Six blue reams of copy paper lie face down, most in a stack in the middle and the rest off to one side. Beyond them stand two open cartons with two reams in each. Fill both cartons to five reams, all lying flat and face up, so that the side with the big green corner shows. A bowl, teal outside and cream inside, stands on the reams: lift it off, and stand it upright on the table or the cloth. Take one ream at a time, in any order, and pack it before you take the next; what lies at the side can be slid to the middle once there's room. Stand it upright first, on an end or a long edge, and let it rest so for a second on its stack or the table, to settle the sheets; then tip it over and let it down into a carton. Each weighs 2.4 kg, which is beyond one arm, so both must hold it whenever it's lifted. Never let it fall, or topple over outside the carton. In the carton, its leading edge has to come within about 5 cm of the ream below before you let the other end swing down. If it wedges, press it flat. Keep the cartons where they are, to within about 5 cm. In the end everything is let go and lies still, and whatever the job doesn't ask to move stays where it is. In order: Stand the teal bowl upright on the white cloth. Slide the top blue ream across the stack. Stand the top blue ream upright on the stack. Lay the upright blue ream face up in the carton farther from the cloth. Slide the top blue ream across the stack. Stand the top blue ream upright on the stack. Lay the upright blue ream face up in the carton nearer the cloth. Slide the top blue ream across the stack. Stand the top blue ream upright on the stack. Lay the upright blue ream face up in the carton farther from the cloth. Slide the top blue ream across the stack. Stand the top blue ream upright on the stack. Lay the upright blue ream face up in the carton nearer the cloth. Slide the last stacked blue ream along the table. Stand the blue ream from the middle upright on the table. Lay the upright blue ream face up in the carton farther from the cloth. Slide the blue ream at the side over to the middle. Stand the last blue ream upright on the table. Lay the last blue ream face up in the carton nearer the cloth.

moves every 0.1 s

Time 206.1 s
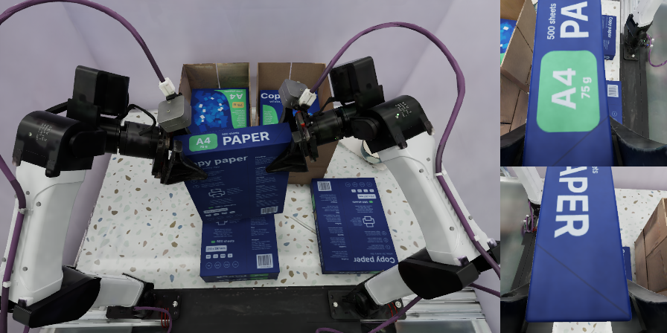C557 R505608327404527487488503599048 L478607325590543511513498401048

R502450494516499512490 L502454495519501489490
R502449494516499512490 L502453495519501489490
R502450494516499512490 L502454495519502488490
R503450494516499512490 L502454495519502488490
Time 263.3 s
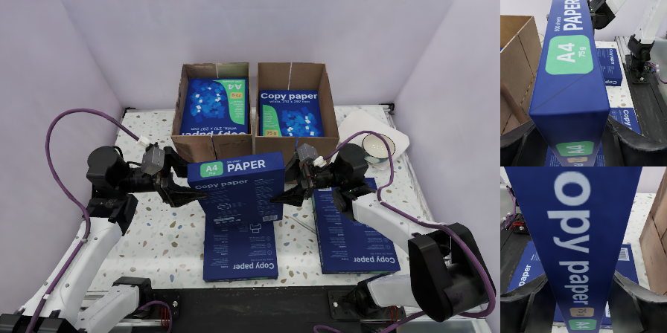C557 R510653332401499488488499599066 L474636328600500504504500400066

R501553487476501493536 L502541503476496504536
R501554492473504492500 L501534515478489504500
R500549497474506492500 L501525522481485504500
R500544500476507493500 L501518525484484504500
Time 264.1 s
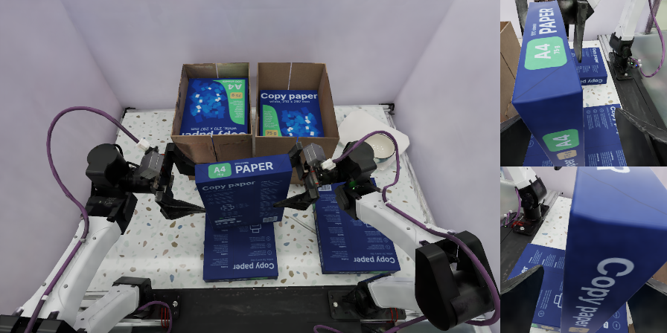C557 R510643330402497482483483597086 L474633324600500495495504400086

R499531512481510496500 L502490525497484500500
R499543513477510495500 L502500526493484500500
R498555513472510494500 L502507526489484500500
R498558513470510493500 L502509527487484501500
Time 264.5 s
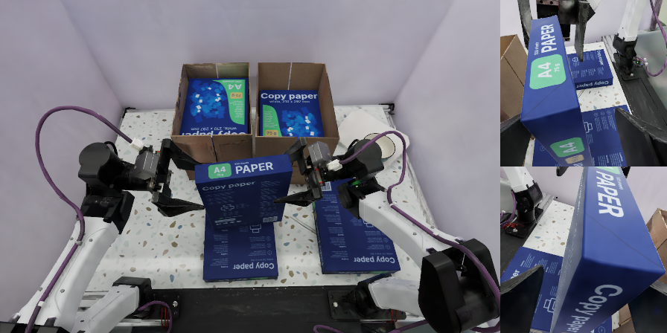C557 R510638329402496482483474595086 L474629324600500494494512401087

R498558513469510493500 L502510527486484501500
R498558513469510493500 L502511527486484501500
R498558513469510493500 L502511527486483501500
R499556511470509493500 L502511526487484501500
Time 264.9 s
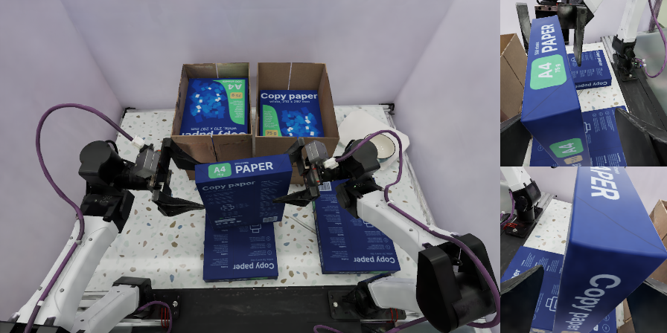C557 R509642331401496484485482597086 L474629324600500495495509401087

R500546507475508494500 L501511525489484501500
R500531503482506496500 L500509524491485500500
R500517501489504497500 L500506522494486500500
R500509500493502498500 L500504518496488500500
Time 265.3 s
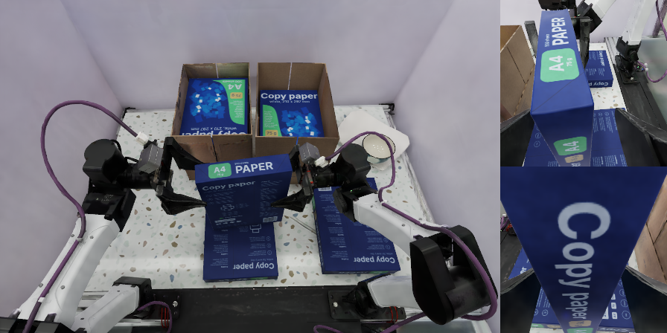C557 R509651333400499491491498600086 L474630327600500500500503400087

R500505498495500499500 L499504515497490500500
R500502497 L499504512498492500500
R500500497 L499503508498494500500
R500499497 L499503505499496500500
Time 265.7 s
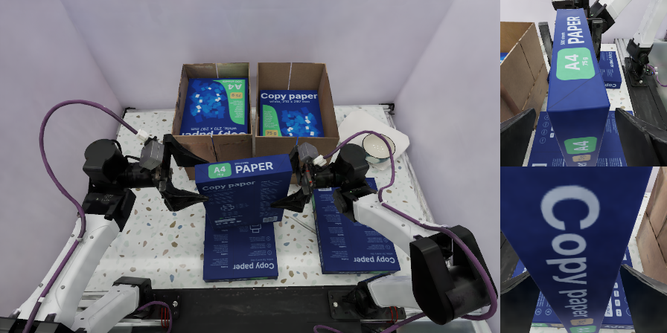C557 R509652333400499492492502600086 L474631330600500507507501400087

R500499498 L499503502
R500499498 L500503500
R500499498 L500503498
R500499498 L500502498
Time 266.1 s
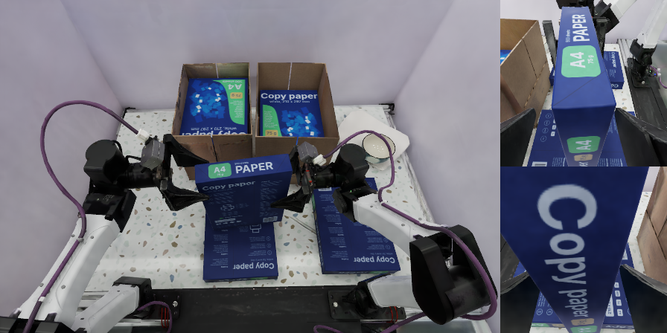C557 R509652333400499492492503600086 L474631331600500509509500400087

L500500498
L500499498
L500499498
L500499498
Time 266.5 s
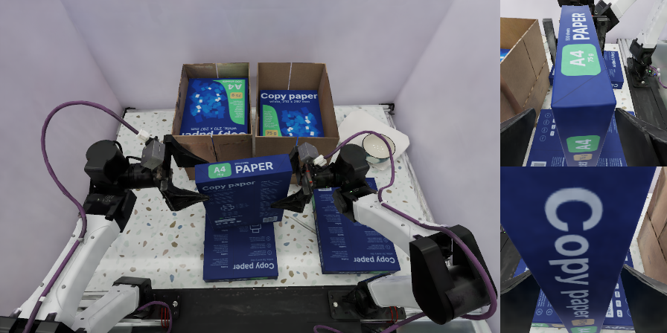C557 R509652333400499491491501600086 L474632331600500509509500400087

L500499498
L500499498
hold
hold
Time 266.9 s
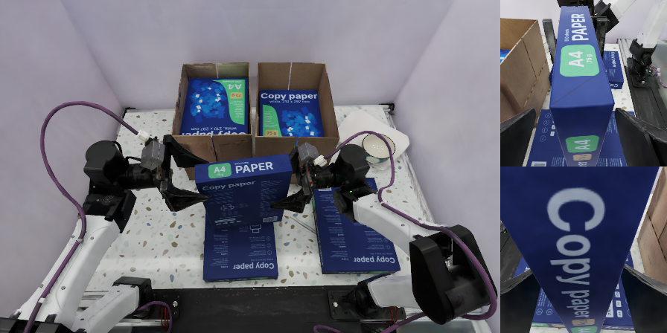C557 R509652333400499491491501600086 L474632330600500509509500400087

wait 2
R500495500500500497500 L503503500499499502500
R499491500500501495500 L505506499498498503500
R499485500500501493500 L507508499497497505500
R499476502503501493500 L509507500498496506500
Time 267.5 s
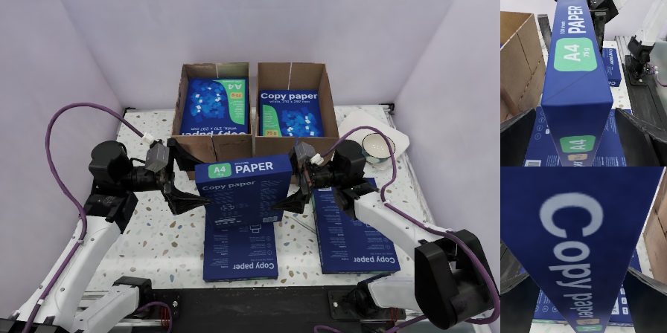C557 R509651332401503490490505599086 L476635329600503509509497400087

R500475502504501492500 L509506502499496508500
R501480501502501490500 L508504503500496509500
R502484499501500488500 L508504503501496511500
R502484498501500487500 L508507503501497512500
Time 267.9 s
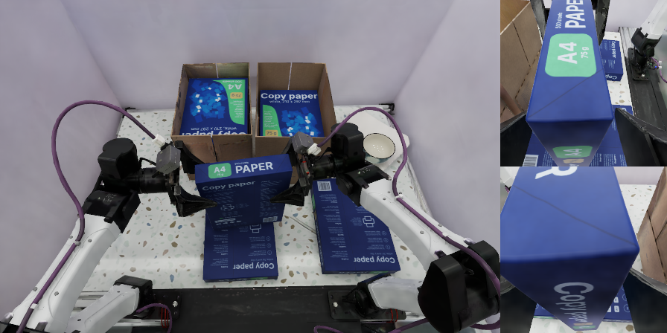C557 R508644333401511490490502600086 L478637329599511511512497401087

R503486497501498487500 L509510503501498514500
R503489496501497486500 L508512504502499515500
R504496495500497489460 L505508504502499512460
R504499493500498492460 L502504504502499508460
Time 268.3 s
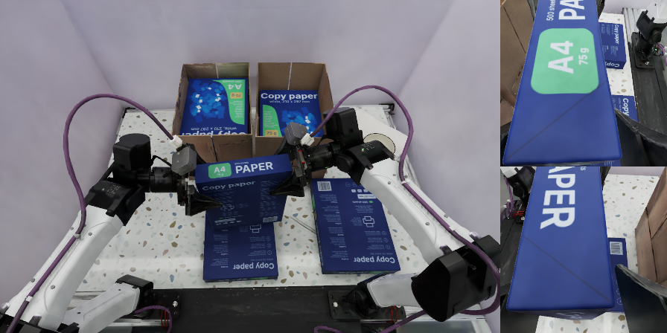C557 R508640333403520487487502599063 L481640329597522511512498401062

R505502492500499495460 L499500503502499505460
R504499498502500497460 L500497500501500502460
R504499499500501497460 L500497500500500502460
R504499499500501497460 L500497500500500502460
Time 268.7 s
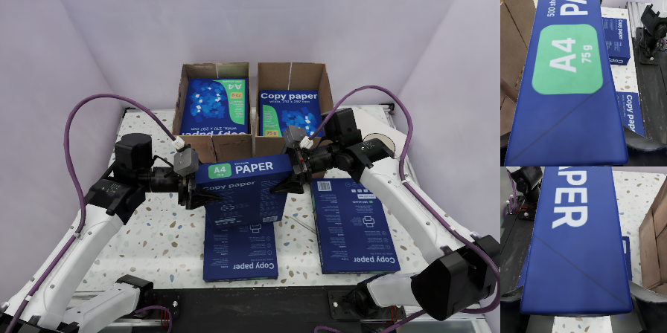C557 R508640332404522486486500599048 L481641329596524512512500401049

R504499499500501498460 L500497501500500501460
R504492499 L500490501
R503485498499502499490 L500483501500500500490
R503477498 L501476501500501500490
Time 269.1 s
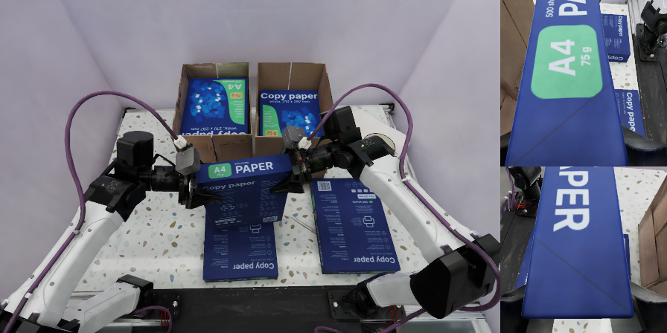C557 R508640332404525487486500599048 L481641330596527511511500401048

R504471497500502501490 L501469500
R504465494500502502490 L502463497502502497490
R503458494502501504490 L501456497504502495490
R503452494504501506490 L501449497507502494490
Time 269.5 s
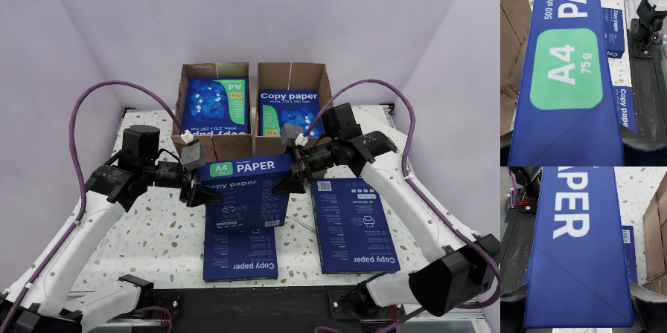C557 R509640331406530487489507599048 L482640329594533507510494401048

R503446496507501507490 L501443499509502493490
R503441497511501509490 L501438500512502492490
R503438498513501509490 L502435501515502491490
R504438497514501509490 L502435500515503490490
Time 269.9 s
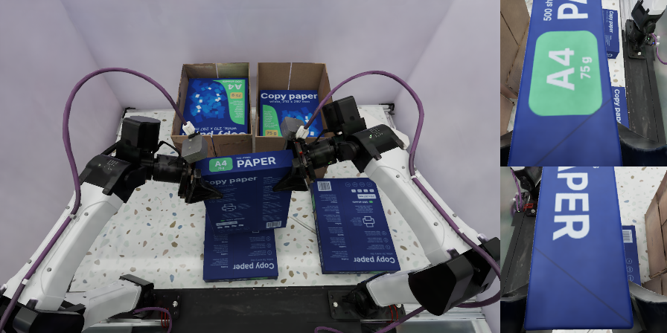C557 R510634330406532488491508599048 L482635328594535506509492401048

R505437496513501509490 L503435499515503490490
R505438495513501509490 L504435498515503489490
R506438494513501510490 L504435497515504489490
R506438494514501510490 L505435497515504489490
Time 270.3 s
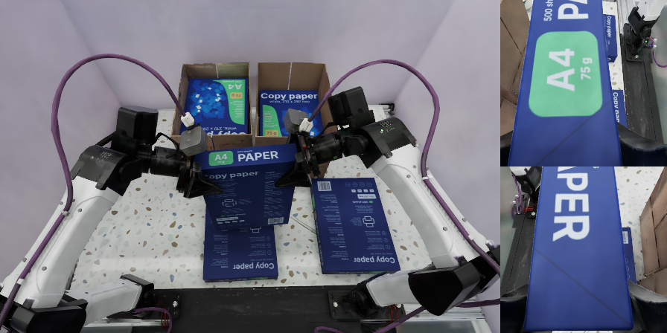C557 R511628329406533491493507599048 L483628328594535505507494400048

R507438493514501510490 L506434497515504489490
R507437492515502510490 L506434496516504489490
R507437492515502510490 L506434496516504489490
R507437491515502511490 L506434495516505489490
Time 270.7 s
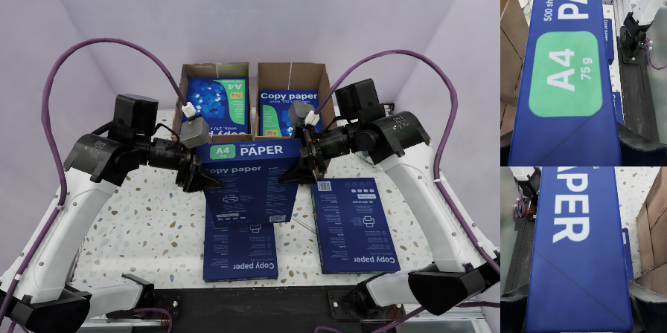C557 R512621328406533493495506600048 L485622328593536503505495400048

R508436491516502510490 L507434495516505488490
R508436490516502510490 L507434494517505487490
R508436489517502510490 L507434493517505487490
R507437489517502511490 L507434493517505487490
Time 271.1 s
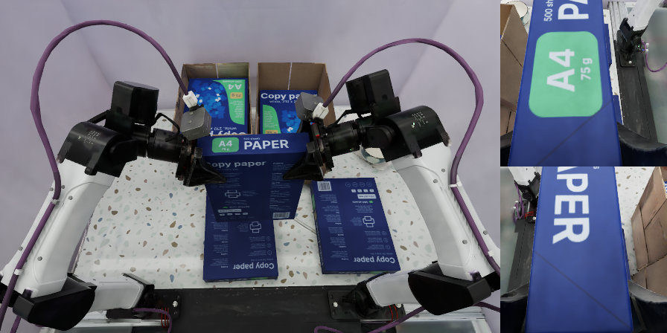C557 R514614327406534497498504600048 L487615327593536501502497400048

R507437489517502511490 L507435493517506488490
R506441490517501511490 L505439494517505487490
R505445491517500510490 L504443494517504487490
R503449492516499510490 L503448494516503487490
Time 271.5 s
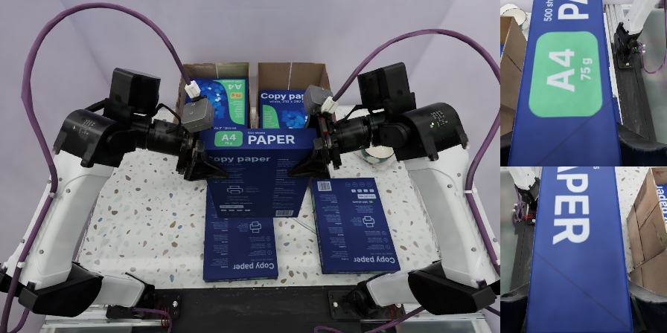C557 R516609325406534501501502600048 L488610327593536499499499400048

R502452493516499511490 L502450494515503487490
R502453494516498511490 L502451495516503487490
R502453494517498511490 L502452495516503487490
R502452494517498511490 L502450495516503487490
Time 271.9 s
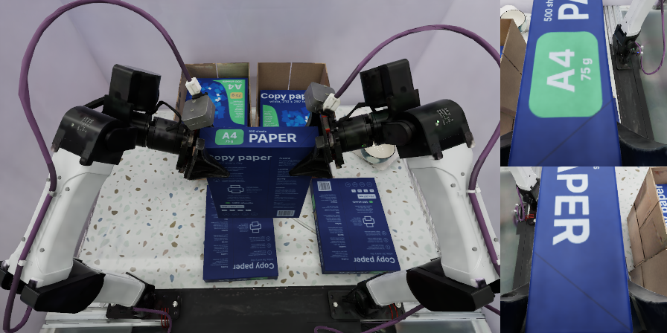C557 R517608325406535501502502600048 L489608326593536498498498400048

R502452494518498511490 L502450495517503487490
R502453494518498511490 L502451495517503487490
R502454494518498511490 L502452495517502487490
R501454494517498511490 L501452495517502487490
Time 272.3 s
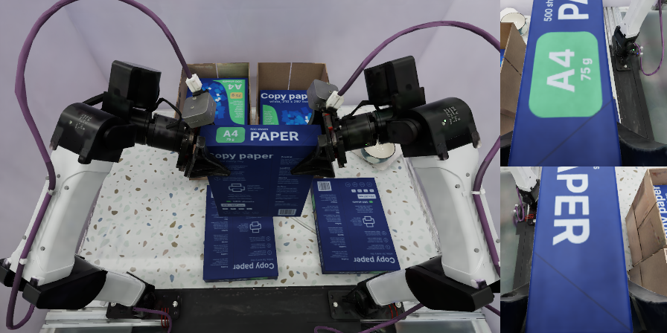C557 R517606325406535502503502600048 L489606326593536498498499400048

R501454494517498512490 L501453495517502487490
R501455495517498512490 L501453495516502487490
R501456495518498512490 L501454496516502487490
R501456495518498512490 L501454496517502487490
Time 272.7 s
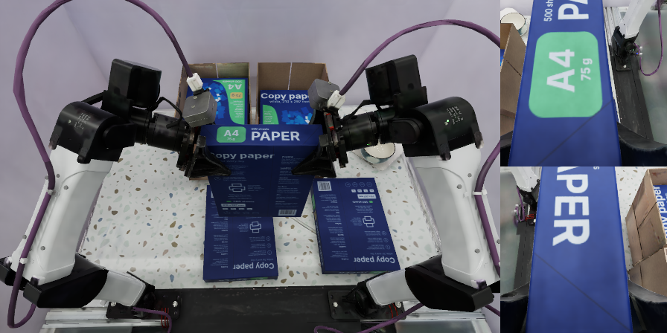C557 R518605324406535502503502600048 L490606326593536497498499400048

R500456495518498512490 L500454496517502486490
R500456495518497512490 L500454496517502486490
R500456495518497512490 L500454496517502486490
R500456496518497511490 L500455496517502486490
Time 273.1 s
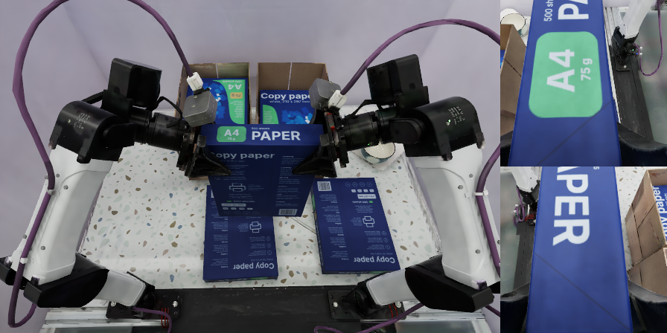C557 R518604324406535503503501600048 L490605326593536497497500400048

R499459496517497511490 L500456496516502487490
R499462497516497511490 L500459497515502487490
R498465498515497511490 L498462497514501488490
R497466498515497511490 L498462498514501488490
R497466498515497511490 L498462497514501488490
R497466498515497511490 L498462497514501488490
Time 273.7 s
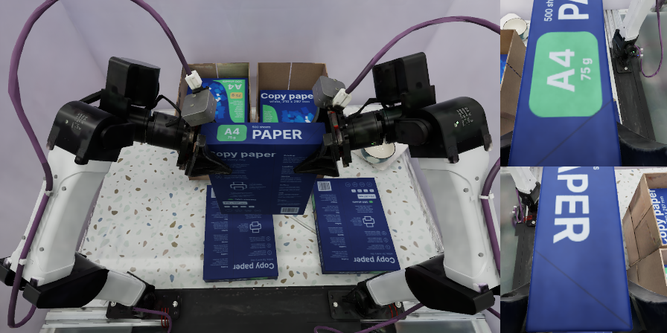C557 R518603324406534504504499600048 L490604326594535497497501400048

R497467499515496510490 L498463498514502488490
R497468499515496510490 L498464498514501489490
R497469500515496510490 L498464498514501489490
R497469500515496510490 L498465498514501489490
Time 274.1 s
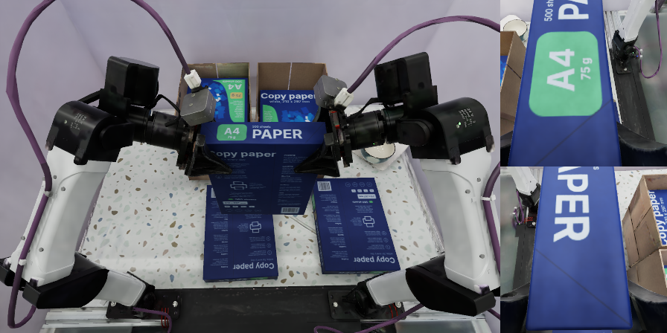C557 R518602323406534504504499600048 L490603325594534497497501400048

R497470500515496510490 L498465499514501489490
R497470500515496509490 L498466499514501489490
R497470500515496509490 L498466499514501489490
R497470500515496509490 L498466499514501489490
R497470500515496509490 L498466498514501489490
R497470500515496509490 L498466499514501489490
R497471500514496509490 L498467498514501489490
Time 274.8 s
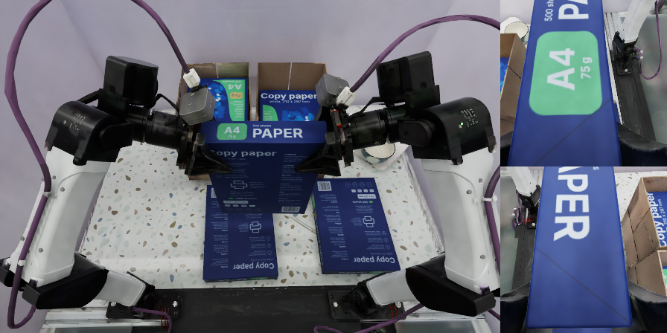C557 R519601323406533504504498600048 L491602325594533498497502400048

R496473500514496509490 L498469498513501490490
R496475500513497508490 L498471499513501491490
R497476500513497508490 L499473500512501491490
R497477501513497507490 L499473500512502492490
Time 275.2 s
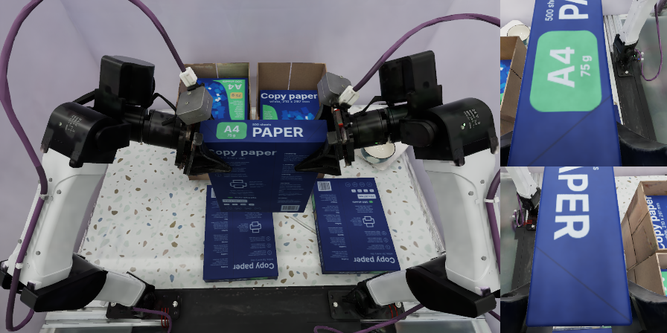C557 R518600323405531504503497600048 L490601325595532498497503400048

R497478501512497507490 L499474500512502492490
R497478501512497507490 L499475500512501492490
R497480501512497506490 L499478501511502492490
R498481501511497506490 L500479501511502493490
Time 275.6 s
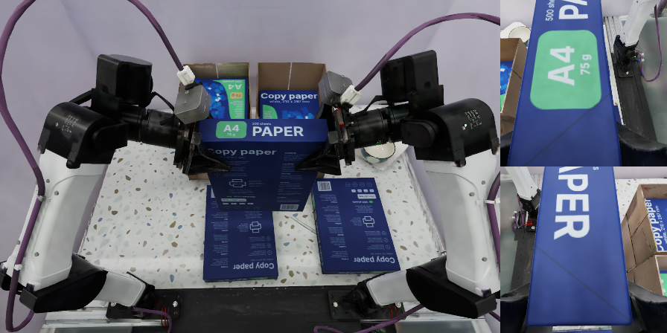C557 R518599323405530504503497600048 L490600325595532499497504400048

R498481501511497506490 L500479501511502493490
R498481501512497506490 L500479501511502493490
R498481501511497506490 L500479501511502493490
R498481501511498506490 L500479501511502493490
R498481501511497506490 L500479501511502493490
R498481501511497506490 L500479501511502492490
R498481501511497506490 L500479501511502493490
R498481501511497506490 L500479501511502493490
R498481501512498506490 L500479501511502493490
R500500500500500500490 L500500500500500500490
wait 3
R500499502 L500499502
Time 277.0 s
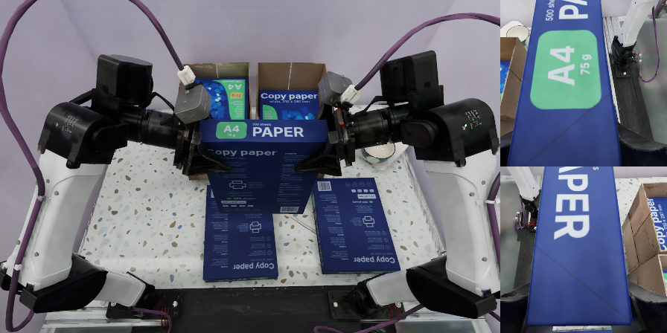C557 R518600322405530503503499600048 L490600324595532498497502400048

R500499502 L500499502
R500499502 L500499502
R500499502 L500499502
R500499502 L500499503
R500499502 L500499502
R500496503504500501490 L500496503504500498490
R499493503506499502490 L500493503506500497490
R499491504508499502490 L500490503508500496490
R498488505510499503490 L499487504510500495490
R498485505512499504490 L499485504511500494490
R498483506513498505490 L499482505513500493490
R497481506515498505490 L499479505514500493490
R497479506516498506490 L499477505516501492490
R497479506516498506490 L499478505516501492490
R497479506516498506490 L499478505516500492490
R497480506515498505490 L499478504515501492490
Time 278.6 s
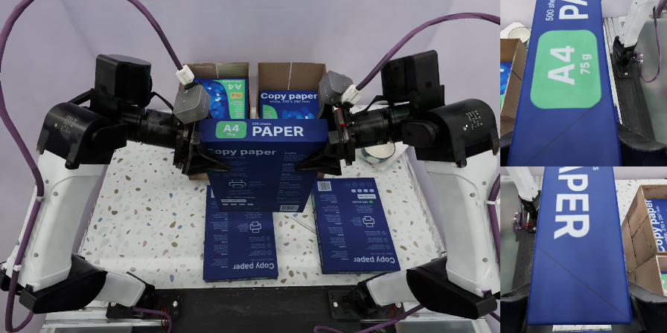C557 R518599323405530504503497600048 L490599325595531499497504400048

R497481506514498505490 L499479504514501492490
R497482506514498505490 L500480504513501493490
R497482506514498505490 L500481504513501493490
R497482506514498505490 L500480504513501493490
R497482506514498505490 L500480504513501493490
R497482506514498505490 L500480504513501493490
R497482506514498505490 L499480504513501493490
R497482506514498505490 L500480504513501493490
R497482506513498505490 L500480504513501493490
R497482506514498505490 L499480504513501493490
R497482506514498505490 L499480504513501493490
R500471503517499505490 L504470502517502493490
R503461501520499505490 L508460501520503492490
R507454499526500505490 L511453500526504491490
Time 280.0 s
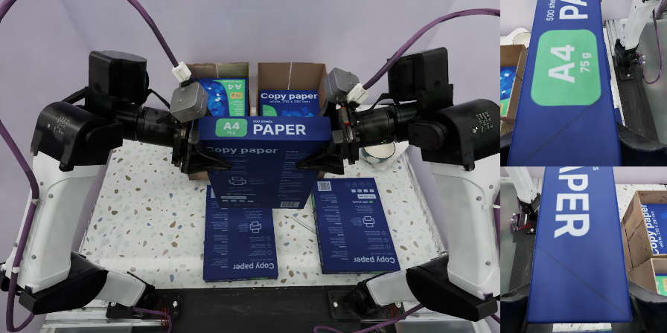C557 R519594321404528506503491600048 L491594323596529499497509400048

R508456500529500504490 L514455501529505492490
R506470505531500502490 L513471506531505493490
R505479509532500500490 L512481510533506494490
R502481511536500499490 L510485511536506493490
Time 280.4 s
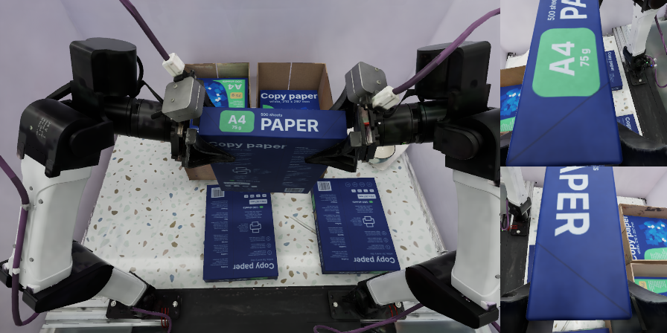C557 R521588320404525511505477597048 L493588323597526501494523403048

R501480511541499499490 L509484510541506493490
R500479510545498499490 L508481508544506492490
R497475509548497499490 L506477507547506491490
R496472510551496499490 L505474507549506490490
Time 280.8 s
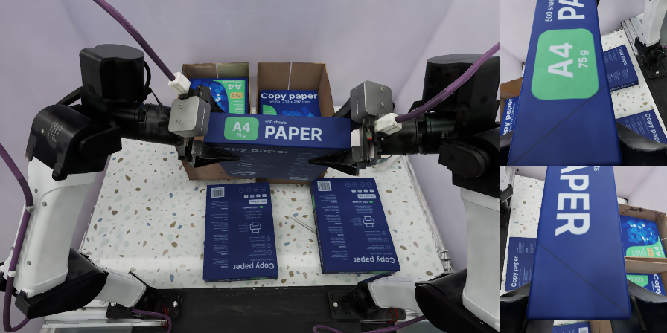C557 R523590320405526518507462592048 L495589324597525500490539409049

R495469510553495498490 L504472507551505489490
R494468511555495498490 L504470507553505488490
R494466512556495498490 L505468507554504488490
R494465514558495497490 L506467509556504488490
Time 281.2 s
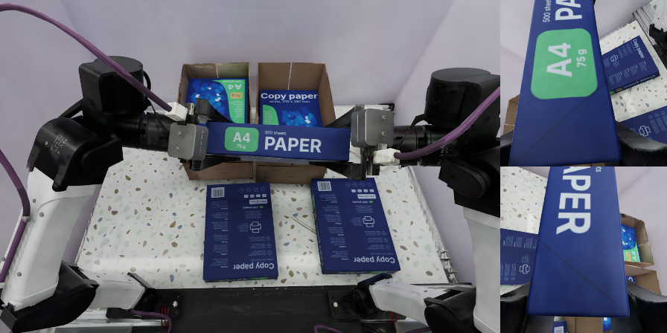C557 R524591320405524521504444583049 L495591324597524502488557419049

R496463516560496497490 L508465511557504487490
R500462523561497496490 L512466516558503488490
R504462529561498497490 L516466521559502489490
R509461534558499498490 L521465525556503491490
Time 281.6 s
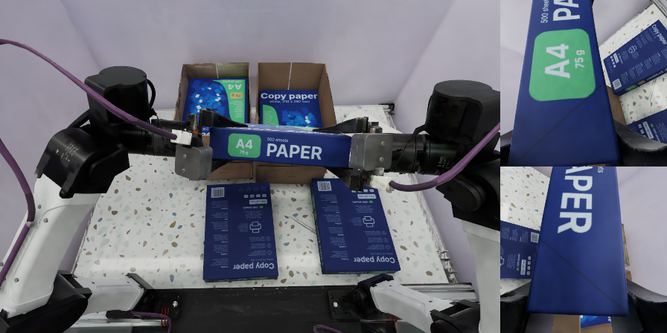C557 R526593323406522526503429571049 L497592327597522506487573432049

R513460539556500500490 L524464528554504492490
R516459542553502501490 L527463530550505494490
R519459545551504501490 L529462531548507495490
R521456546550505502490 L530460530546507496490
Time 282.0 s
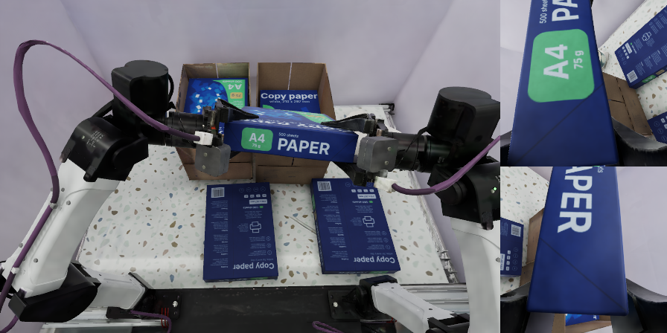C557 R531596330406516529507423563049 L502594335597525507483579441050

R522454547549506501490 L530460529545507496490
R523454547547506500490 L529462527543506495490
R524455547544507500490 L529465526541506495490
R520455541542506499490 L525466520538506494490
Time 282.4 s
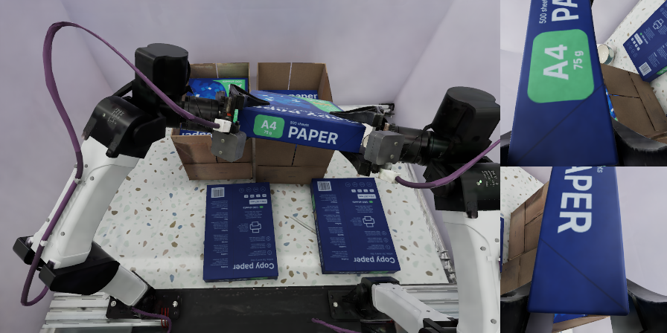C557 R535597338406509533512419557049 L507594343596528506479583447050

R520455540540506498490 L525468518536505494490
R519456539539506497490 L524470516535505494490
R518456538538506496490 L523471515534504495490
R517458537538507495490 L523473514533505495490
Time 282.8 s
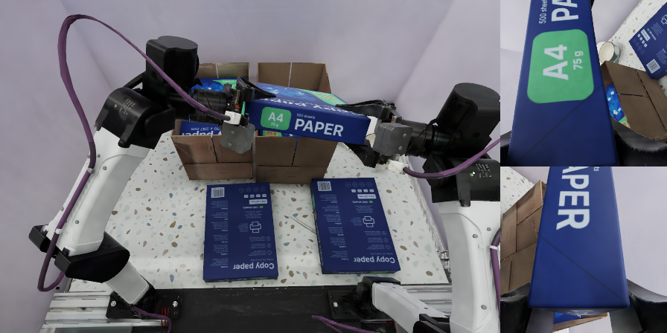C557 R538596342406505532515418556048 L509593347596528508480584449050

R515459534537508494490 L521475512533505495490
R512462530535508494490 L518477509530505495490
R510465527532508494490 L517478507528505496490
R510466525531508494490 L516479506527504496490
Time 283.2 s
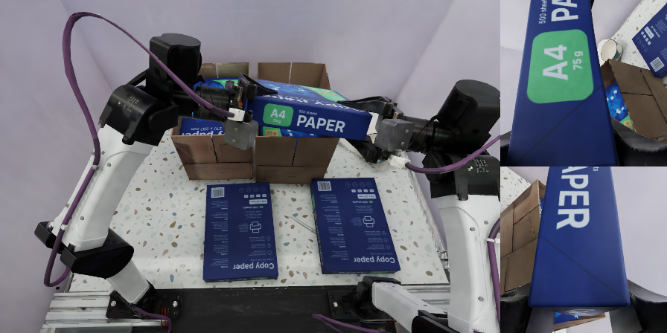C557 R539596344405504532515418555048 L510593349596528509480584450050

R509468525530507494490 L516480507526504496490
R509469524529507494490 L515481507525504496490
R509470524529507495490 L515481507524503496490
R509471524529507495490 L515481507524503496490
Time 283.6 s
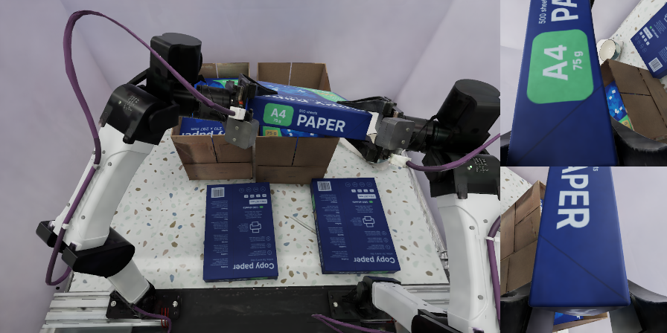C557 R539596344405504531515419557048 L510594349595529509480583448050

R509471524529508494490 L515481508524503495490
R509470524530508494490 L515480508525504495490
R509468524531508494490 L515478508527504495490
R509468524531508494490 L516478508527504495490
R509468524531508493490 L516478508527504495490
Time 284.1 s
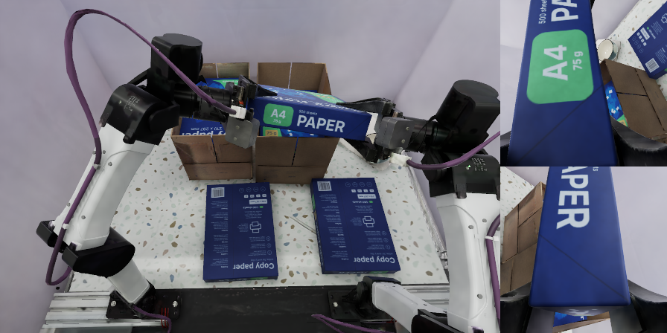C557 R539597344405504531516420558048 L510594349595530509480582447050

R509468524531508493490 L515478508527504495490
R508468523531508493490 L514478508526504495490
R507467522531507494490 L513478507525505495490
R506467519530507494490 L512478505524506494490
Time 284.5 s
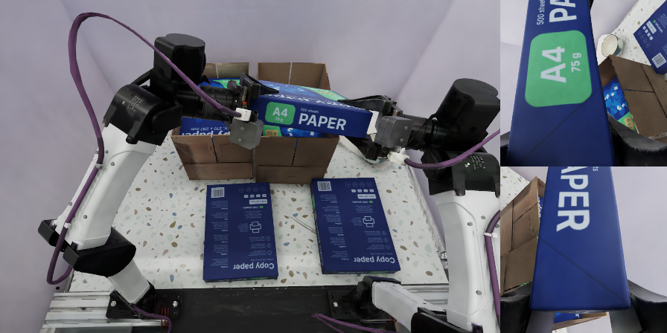C557 R540597346406504533515418555048 L511594350595530512480585451050

R505468516528506495490 L511479503522506495490
R504470512525505495490 L510481500518506495490
R503473510521504497490 L509484498514506496490
R502476508518503497490 L508488496511506496490
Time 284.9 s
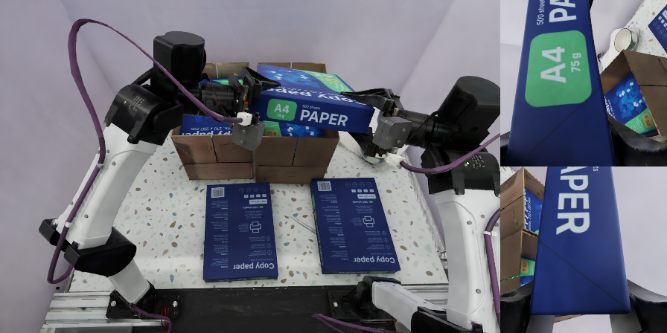C557 R541594348407503535515412545048 L512591353595527515481590461050

R502479506515503498490 L507490495508506497490
R501480505514502499490 L507491494506506497490
R501481504512502499490 L506492493505505497490
R501481504512502499490 L506493493505505497490
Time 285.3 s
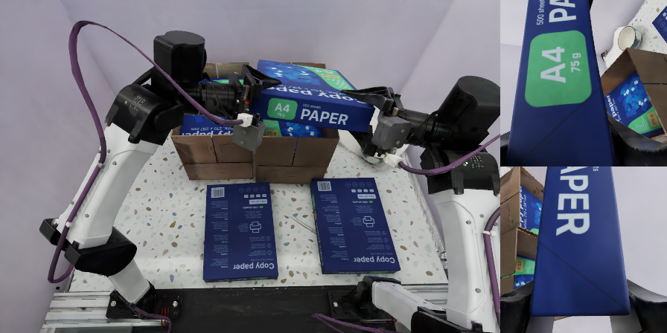C557 R541594349407502536514411543048 L512591353595527516481591464050

R500481503512501499490 L506493492504505497490
R500481503512501499490 L506493492504505497490
R500481502511501499490 L505492492504505497490
R500481502511501499490 L505492491504505497490
R500481502511501499490 L505493491504505497490
R500481502511501499490 L505492491504505497490
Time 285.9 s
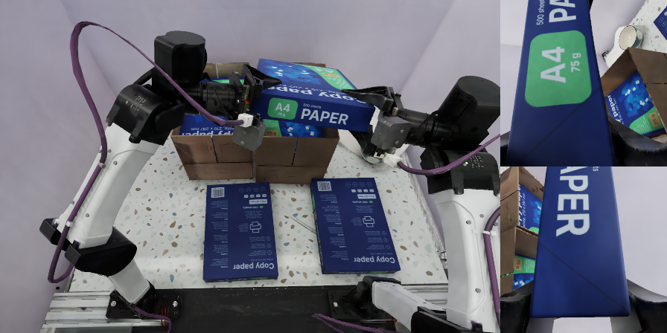C557 R541594350407502537514411542048 L512591354595526516481591464050

R500481502511501499490 L505493491503505497490
R499481501511500500490 L504492490503505498490
R499481501511500500490 L504492490503505498490
R499489503510500500490 L504499492503506498490
